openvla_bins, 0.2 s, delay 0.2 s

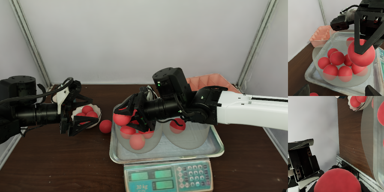R -64 61 550, -88 21 43, 44 71 55, 50. L -159 44 552, 86 -4 50, 38 69 -61, 76. Camera 657, 0 -77 -64

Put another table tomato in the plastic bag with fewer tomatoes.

167 119 145 104 172 133 127 119 143 171 108 89 114 205
